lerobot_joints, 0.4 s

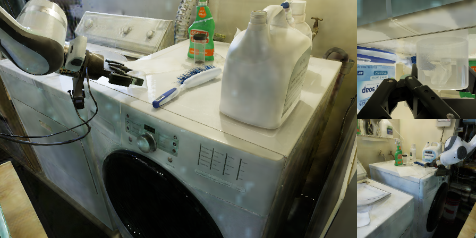R joints -6 -10 16 -152 -128 146 151, 534 21 42, 83 -34 -44, 37 93 0, 63. Camera 164 -586 347, 55 63 -55, 74 -67 -3
{"j1.pos": -6.0, "j2.pos": -10.4, "j3.pos": 15.5, "j4.pos": -151.8, "j5.pos": -127.8, "j6.pos": 146.5, "j7.pos": 150.8, "grip.pos": 72}

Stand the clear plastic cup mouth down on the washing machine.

{"j1.pos": -5.7, "j2.pos": -11.3, "j3.pos": 15.7, "j4.pos": -153.9, "j5.pos": -127.5, "j6.pos": 146.5, "j7.pos": 151.3, "grip.pos": 100}
